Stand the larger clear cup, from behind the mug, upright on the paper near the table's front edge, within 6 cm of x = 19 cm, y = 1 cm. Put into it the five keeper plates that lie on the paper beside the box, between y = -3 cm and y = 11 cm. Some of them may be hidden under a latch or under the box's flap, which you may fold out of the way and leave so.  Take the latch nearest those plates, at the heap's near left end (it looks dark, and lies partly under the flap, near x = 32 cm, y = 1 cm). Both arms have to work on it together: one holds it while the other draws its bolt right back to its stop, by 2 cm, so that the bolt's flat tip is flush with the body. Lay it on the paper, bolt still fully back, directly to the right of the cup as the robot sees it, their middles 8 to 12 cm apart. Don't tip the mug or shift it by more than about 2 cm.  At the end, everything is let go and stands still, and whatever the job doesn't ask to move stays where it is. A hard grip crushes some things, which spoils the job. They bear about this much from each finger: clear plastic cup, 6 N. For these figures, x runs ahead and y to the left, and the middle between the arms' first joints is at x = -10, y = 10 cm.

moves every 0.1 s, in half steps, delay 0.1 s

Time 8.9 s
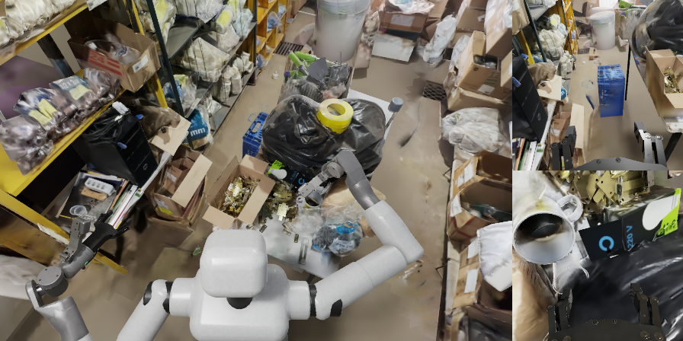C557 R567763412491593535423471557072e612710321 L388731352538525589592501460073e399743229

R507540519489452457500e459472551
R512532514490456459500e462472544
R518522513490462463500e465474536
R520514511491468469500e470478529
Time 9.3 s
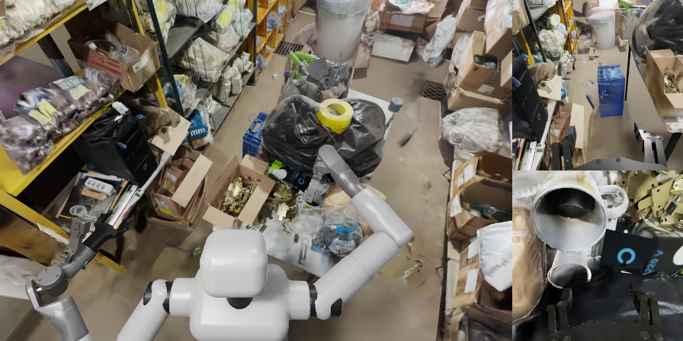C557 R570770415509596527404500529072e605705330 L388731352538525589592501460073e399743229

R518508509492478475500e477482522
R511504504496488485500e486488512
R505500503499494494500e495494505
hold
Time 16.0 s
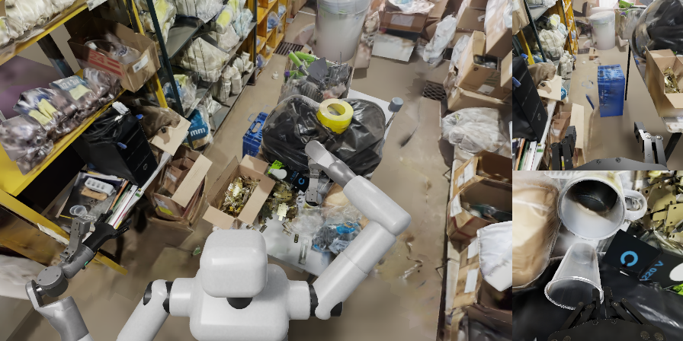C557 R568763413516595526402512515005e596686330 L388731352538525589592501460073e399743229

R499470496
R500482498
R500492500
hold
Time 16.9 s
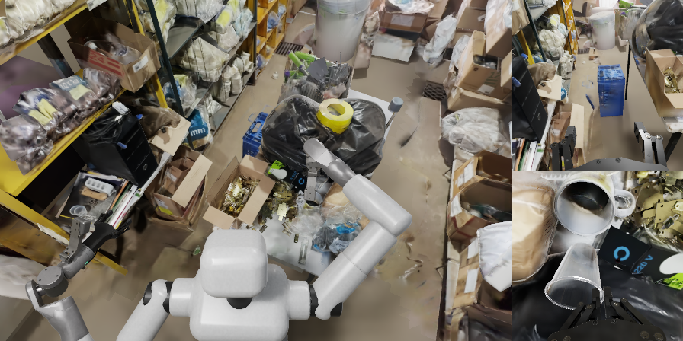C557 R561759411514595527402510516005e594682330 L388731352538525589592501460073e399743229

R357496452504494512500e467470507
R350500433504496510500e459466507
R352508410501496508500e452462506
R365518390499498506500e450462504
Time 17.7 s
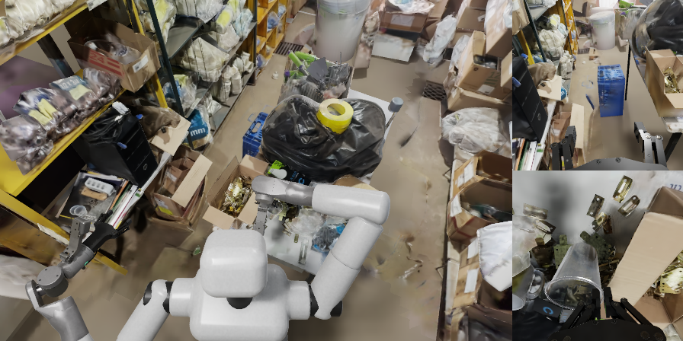C557 R514767373508596526402502519005e577669331 L388731352538525589592501460073e399743229

R495532393498504486500e456472493
R508528412500504488500e463478494
R512520435500504490500e473484494
R508512462501502492500e481490497
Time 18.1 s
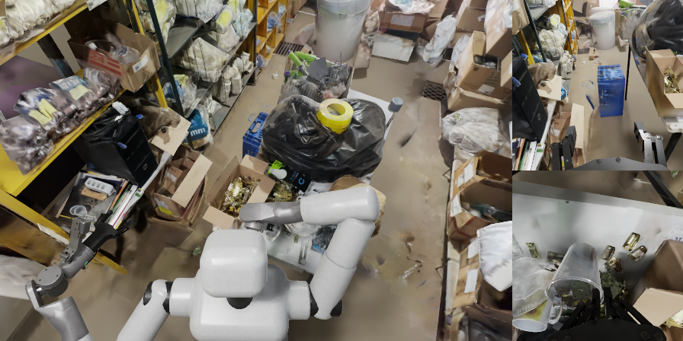C557 R514773355517596524404511524005e570665330 L388731352538525589592501460073e399743229

R502502486e492496499
R499500496
hold
hold
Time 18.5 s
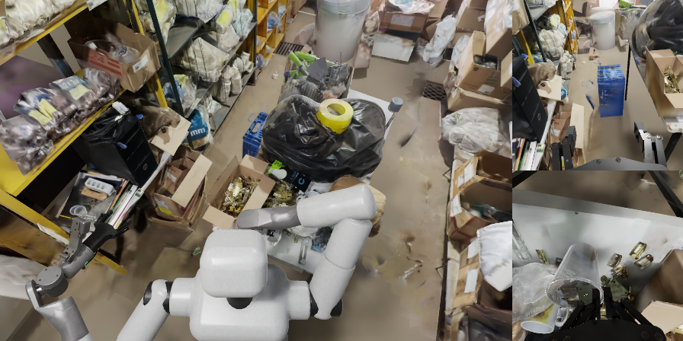C557 R515773353519595525404513524005e567664330 L388731352538525589592501460073e399743229

hold
R494508499
R488516500
R490512500
R490510502e477488494
R488512504e472486492
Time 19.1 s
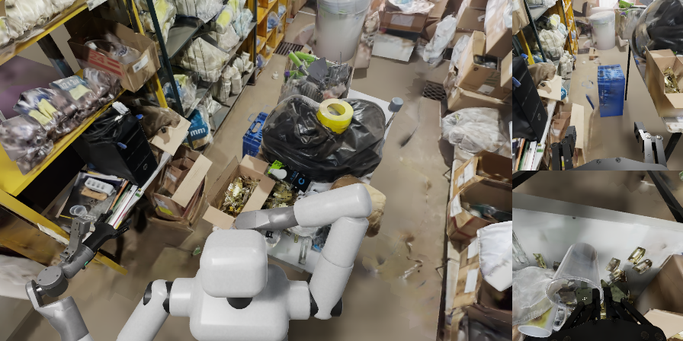C557 R513776352518595524404512524005e565665331 L388731352538525589592501460073e399743229

R493510507
R493510505
R490512504
R490512504
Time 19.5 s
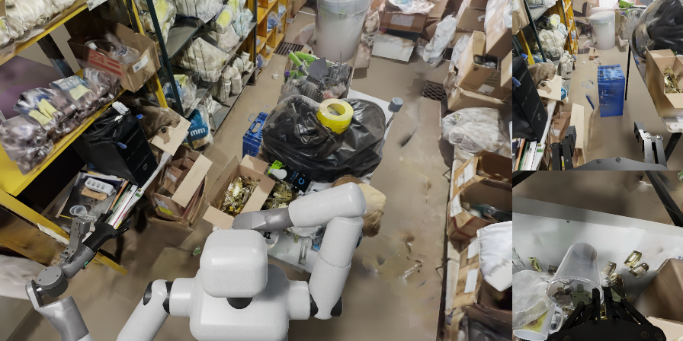C557 R511778352519595525404513523005e561664332 L388731352538525589592501460073e399743229

R492508503
R494508503
R495508505
R495508505
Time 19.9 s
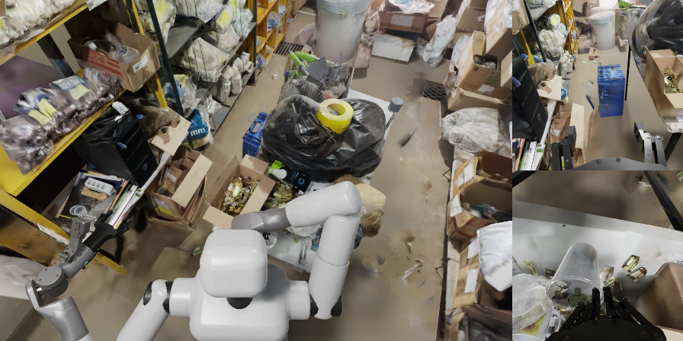C557 R510780352519595524404513523005e559665333 L388731352538525589592501460073e399743229

R495506505
R497506505
R497506505
R497504505
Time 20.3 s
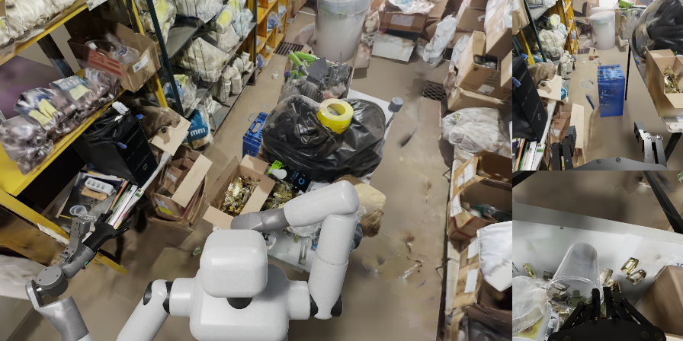C557 R510781352519595524404513523005e558665334 L388731352538525589592501460073e399743229

R497504505
R499506504
R499506504
R499506504
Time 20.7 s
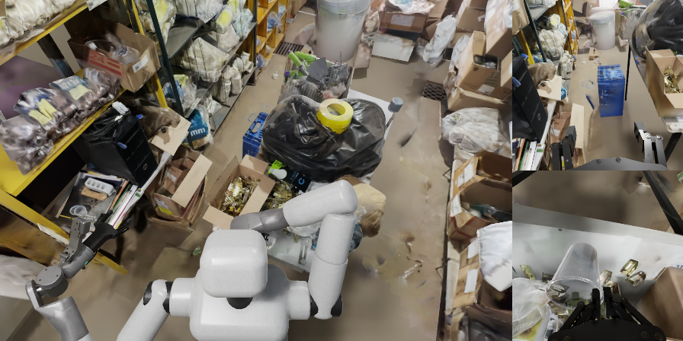C557 R510783352519595524404513524005e557666334 L388731352538525589592501460073e399743229

R499506504
R499506504
R499506504e507510509
R499506504e508512511
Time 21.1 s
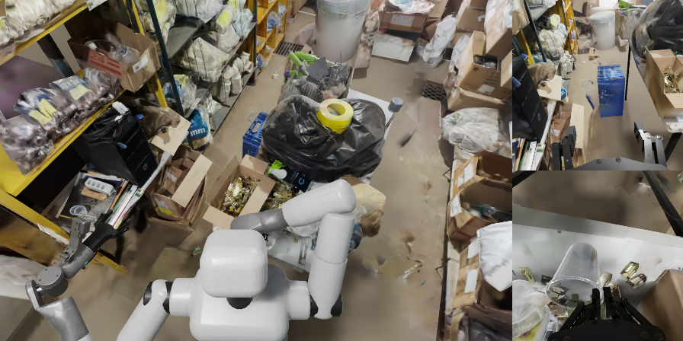C557 R510784353519595525404513523005e557667335 L388731352538525589592501460073e399743229

R496504501
R496500503
R496498503
R496498503
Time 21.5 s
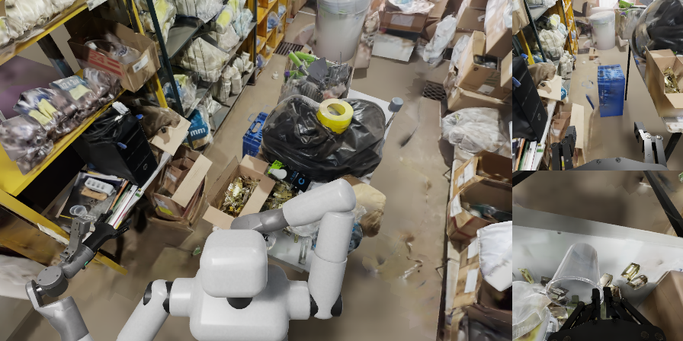C557 R510784353519595525404513524005e557668336 L388731352538525589592501460073e399743229

R496498503
hold
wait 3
R500500500500498502540
R500500500500498502540
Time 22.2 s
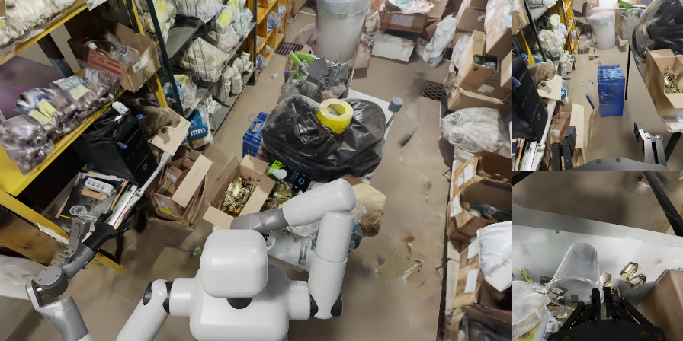C557 R509784353518595525404512524016e557668336 L388731352538525589592501460073e399743229

R502502498500500500536
R502502498500500498516
R502502500500500500505
hold
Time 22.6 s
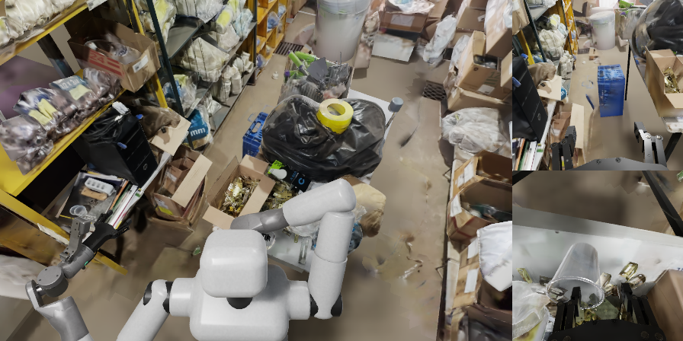C557 R509784353518595525404512524051e558668336 L388731352538525589592501460073e399743229

hold
hold
R500488498
R499476496
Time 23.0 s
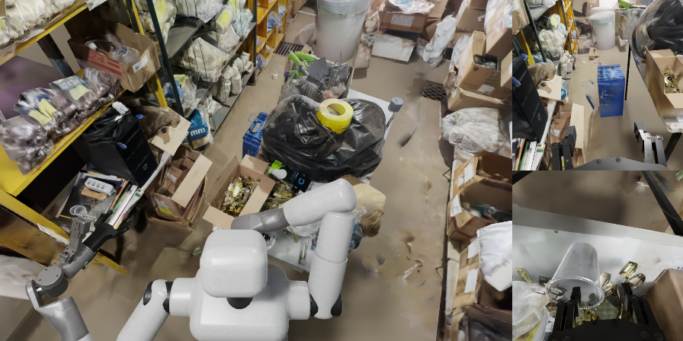C557 R510784353518595525404512524051e558667336 L388731352538525589592501460073e399743229

R495474497
R496476499
R495474497
R496482499
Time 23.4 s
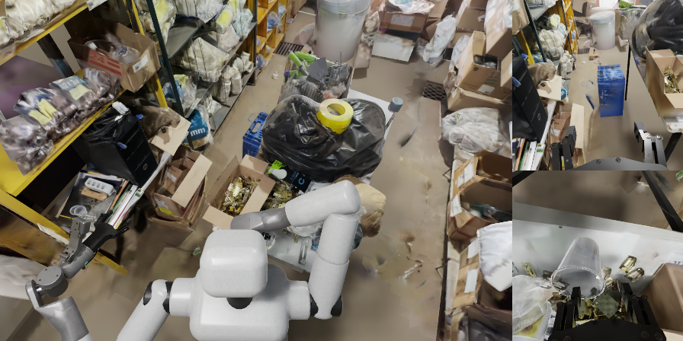C557 R509778352518595525404512524051e560666334 L388731352538525589592501460073e399743229

R496492501
hold
hold
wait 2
R503490504497514507500 L512502502500504500463
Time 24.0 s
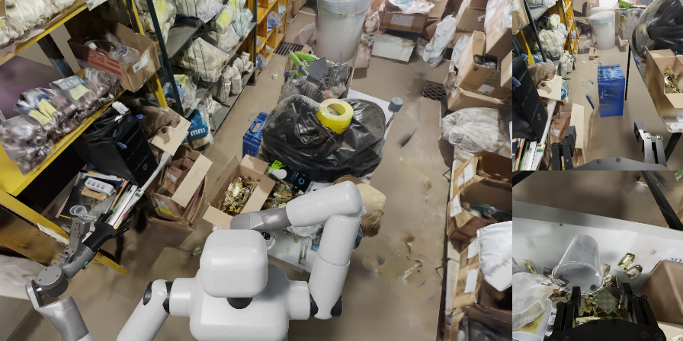C557 R509778352518595525404512524051e562665333 L388731352538525589592501460073e399743229

R503482508496530513500 L523504504500506500463
R505478517499538516500 L531504505500508502474
R505480519498538514500e532496485 L531504505500510502493
R508482523496536515500e530496483 L529504506500510500500
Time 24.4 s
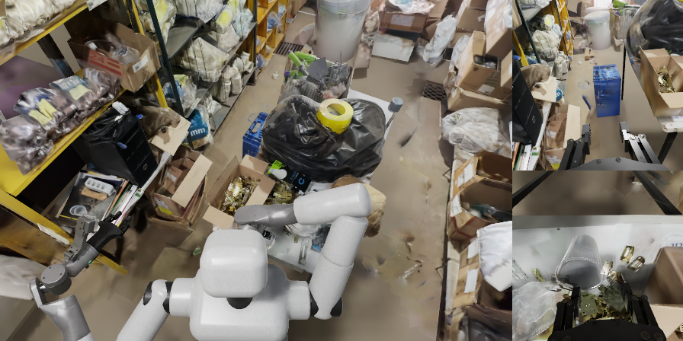C557 R510774353514598518411504545051e568666332 L393731353542525587590501456036e398743229

R508482527499536516500 L529504506500508500500
R508484527499538516500 L531504505500508500500
R506486525496538515500 L531504505500510502500
R504490526496538515500 L529504506500510502500
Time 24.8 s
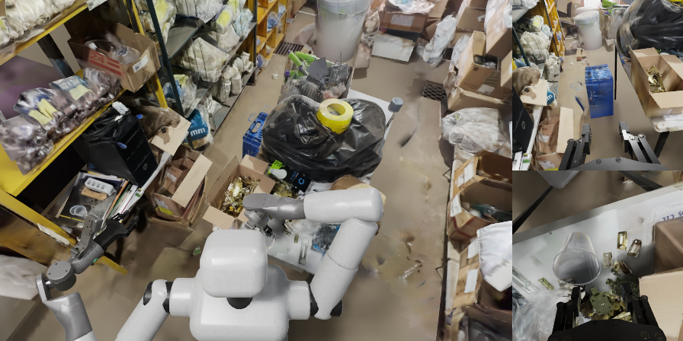C557 R511771357507599512425497566051e574667330 L399732354547526584587502451036e397743230

R502492526497538517500 L531504503500510500500
R502492526496538515500 L531506503500508500500
R500492526496538515500 L531504505500508502500
R498494529496538515500 L529504506500510502500
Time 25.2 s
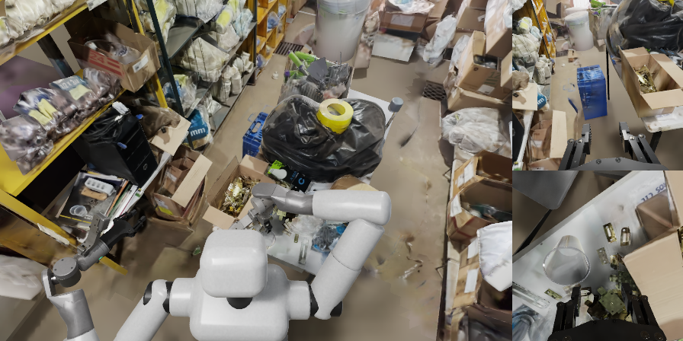C557 R511769363498600508449491586051e581671330 L405733355553526581583502445036e396743231

R496496527496538515500 L529504506500510500500
R494496527499536516500 L529504506498508500500
R494496527497536517500 L531504505500508502500
R494496529496538515500 L531504503500510502500
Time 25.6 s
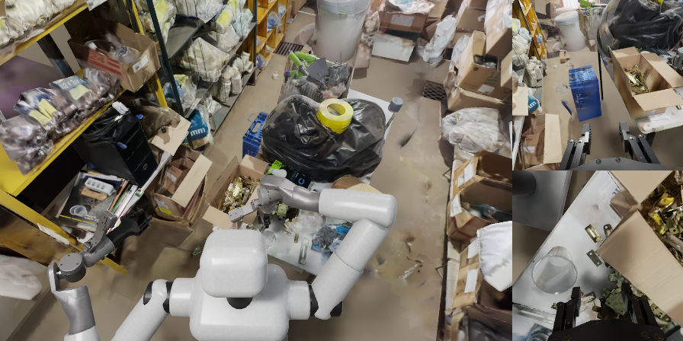C557 R510768367489599508471490595051e585674331 L410734356557527578580502441036e394743232

R493498532496538515500 L529506504500510500500
R493498530496536515500 L529504506500508500500
R494500529496536515500e512516502 L531504505500508500500
R493500530496536515500e510510500 L531504505500510502500
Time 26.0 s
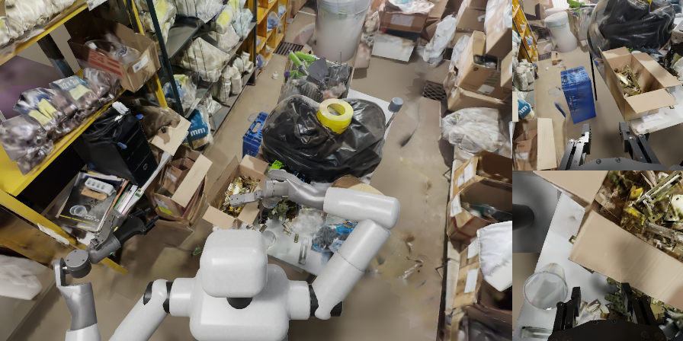C557 R507767373479597509502491600051e590680332 L417735357562527574576503435036e392742234

R499500533496536513500 L531504505500510502500
R499500531496536515500 L529504506500508500500
R494500529496536515500 L529504504500508500500
R496504527496536515500e505500495 L531504503500508502500
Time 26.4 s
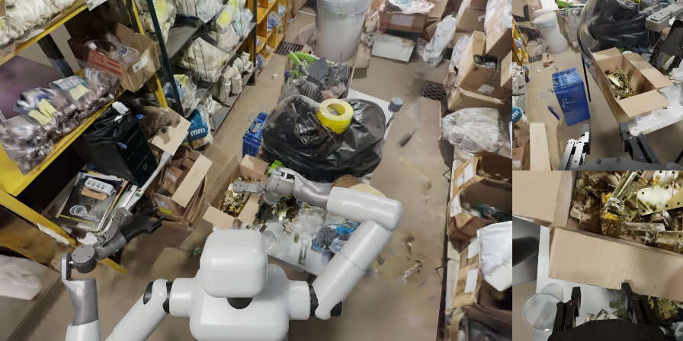C557 R506767379471595512528496596051e592682332 L422736358566528570572503431036e389742236

R498506525496536515500e501488492 L531504505500510502500
R507510521497530509500 L531504505500510500500
R506516511499522506500 L529504506500508500500
R505526503499512504500 L529504504500508500500
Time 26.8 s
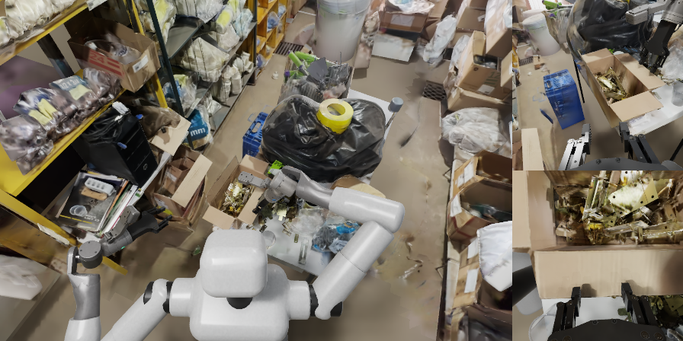C557 R506768383467593517546499589051e593682331 L427737359569528567569503427036e387741238

R503534495e492494503 L531504503500510502500
R502534498e485490506 L531504503500510502500
R502532498 L529504506500508500500
R498532500 L529504506500508500500
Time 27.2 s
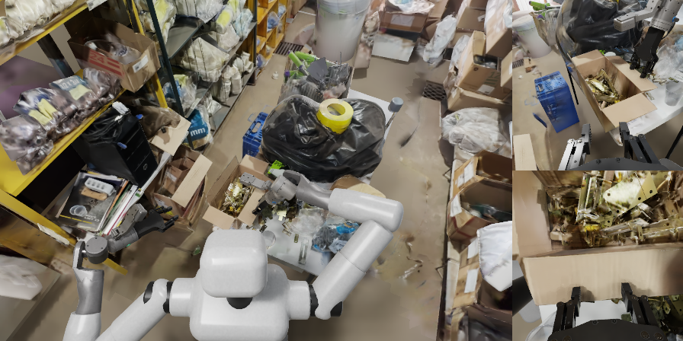C557 R505774383466593517547501588051e592683333 L434738360573529562564503423036e384740241

R494534501 L531504503500510500500
R490532504 L531504503500510500500
R489528508 L529504504500508502500
R487526510 L531504503500508502500
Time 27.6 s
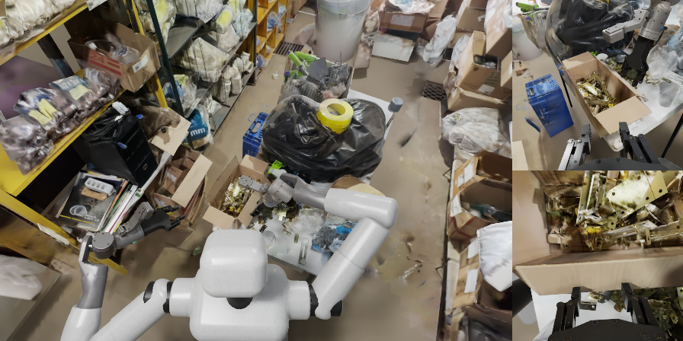C557 R503779383467593517546501589051e589684335 L439739360576530558560504420036e381739244

R486522512 L529504504500508500500
R491516507 L519502503500506500500
R491512507 L516502501500506500500
R487510510 L519502503500506500500
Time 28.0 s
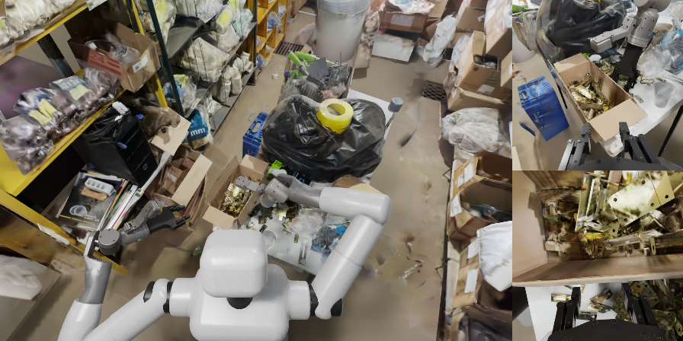C557 R501782385467593516547501589051e587686338 L443740361579530554556504417036e379738248

R485510510 L519502503
R497502507504506497500 L517502503500504500500
R509496505507510495500 L518502501500506500500
R510492498507510495500 L518502501
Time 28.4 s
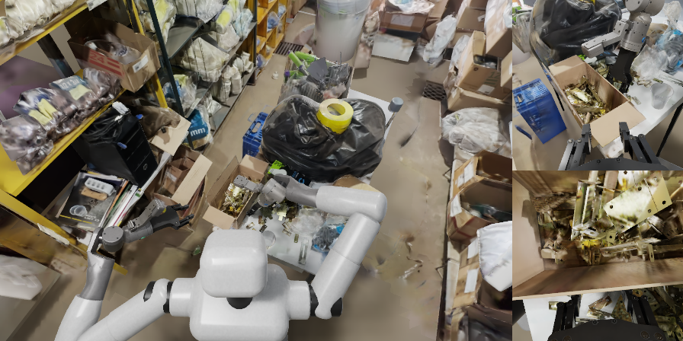C557 R500782386469593520550498586051e585686339 L447740361580530551553504415036e377737250

R510494496506508497500 L514502502500504500500
R510496496506508497500 L512504500498504502500
R510498496506508497500 L512502500
R510498496504506497500 L510502500500504500500
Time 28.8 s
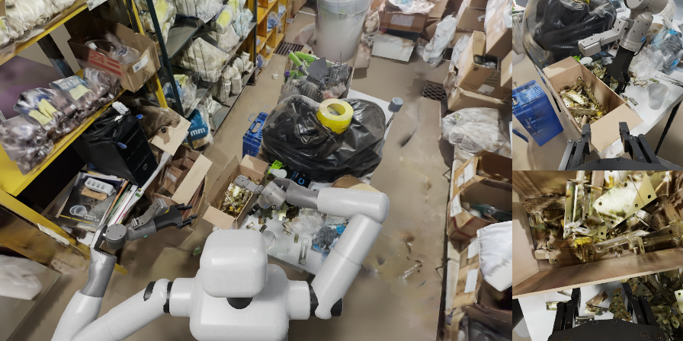C557 R502781386472592526556493583051e586684338 L449740362581531549551504414036e375736252

R510498496504506497500 L510502500
R508498499504506497500 L508504501
R508500497502506498500 L508502501500502500500
R506500497 L508502501
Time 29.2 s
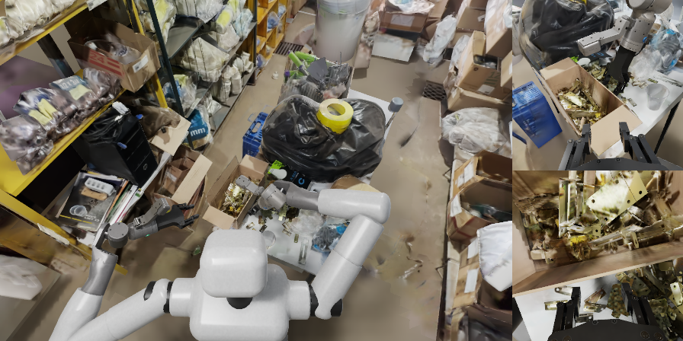C557 R503780386475592529560491580051e586683337 L451741362582531548549504413036e374735254

R506500497502504498500e504506501 L506502501
R506500499504504497500e506508501 L506502499500502500500
R505502495502504498500 L508500499
R505502495502504498500 L508500501498504500500
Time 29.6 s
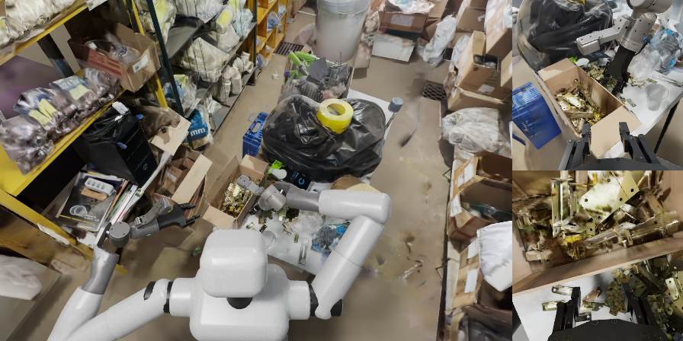C557 R504780386477592532562489578051e586683337 L452741362583531547548504413036e374734255

R504500497504504497500 L508502501
R506498497 L506502501
R505500495502502498500 L506502501
R508500497502504498500 L508502499500502500500
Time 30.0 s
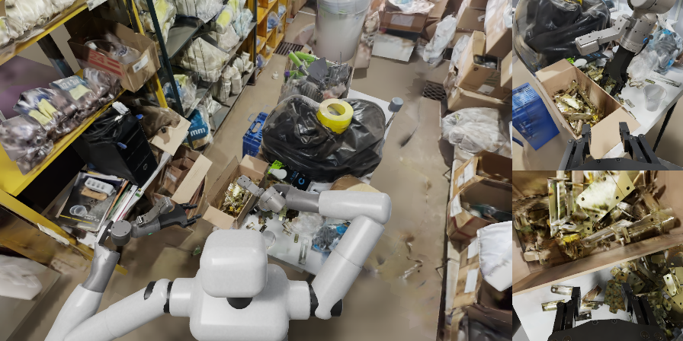C557 R505779386479591535564487575051e586682336 L453741362583531546547504412036e373734256

R506500497502504498500 L506502499
R506500497504504497500 L506502501
R504502497 L504502501
R503504495e505508503
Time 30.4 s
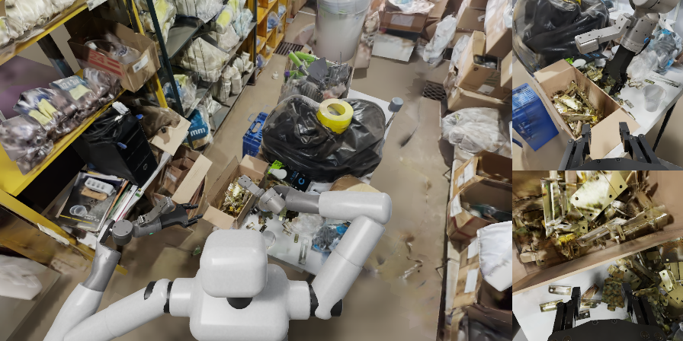C557 R505778386480591537566485574051e586682336 L454741363583531545547504412036e373733257

R502504498e505508503
R501504496
hold
hold
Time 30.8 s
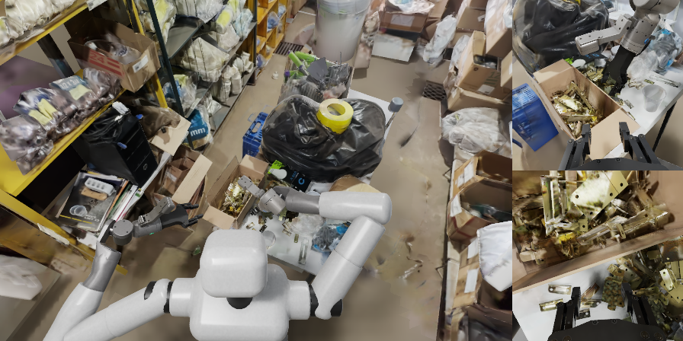C557 R506779386480591537566485574051e587683336 L454741362584531545547504412036e373733257

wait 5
R502504502502502500500e498504502
R511518502508510499500e499510506
R522534501512518496500e500520512
R537546490513524494500e502528516
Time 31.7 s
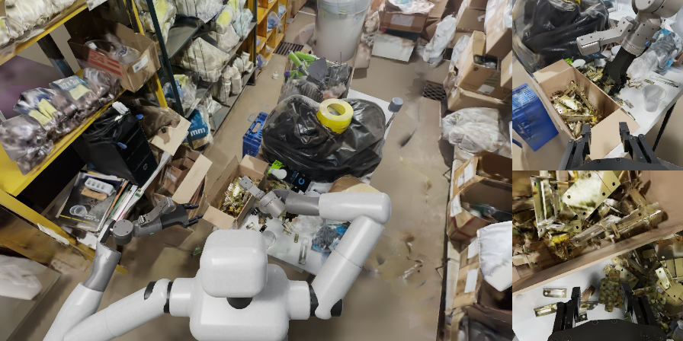C557 R509782388486588546572477565051e587686338 L454741362584531545547504412036e373733257

R546544481513526492500e502530516
R547540474509524493500e502526512
R533526479503518495500e501518508
R516514487500508498500e501508504
